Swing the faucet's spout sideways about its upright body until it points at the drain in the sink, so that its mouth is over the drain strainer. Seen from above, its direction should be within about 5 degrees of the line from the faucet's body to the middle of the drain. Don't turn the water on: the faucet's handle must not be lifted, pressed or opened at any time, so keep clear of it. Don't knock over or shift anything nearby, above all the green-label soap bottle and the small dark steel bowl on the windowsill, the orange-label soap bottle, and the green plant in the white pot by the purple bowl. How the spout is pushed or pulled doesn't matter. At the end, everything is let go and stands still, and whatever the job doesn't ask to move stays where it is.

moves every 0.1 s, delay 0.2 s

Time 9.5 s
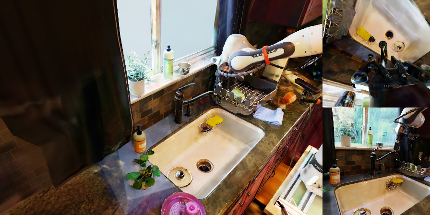C535 R576661509483598504476500403035e677566432

R503500504500501500475
R503500503500501500478
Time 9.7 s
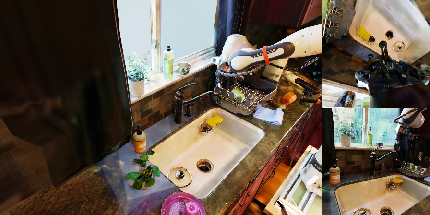C535 R576661509483598504476500403022e676567432

R503500503500501500478
R503500503500501500478
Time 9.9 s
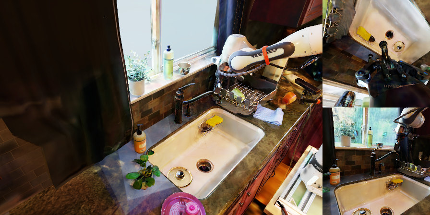C535 R576661509483598504477500403022e676567432

R503500503
R503500503
R503500503
R503500503
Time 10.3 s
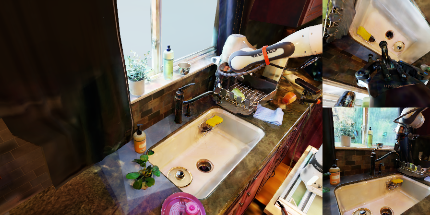C535 R576661509483598504477500403022e676567432

R500500494500506500490
R498500486500510499490
R492500473500518499490
R487500460500525499490
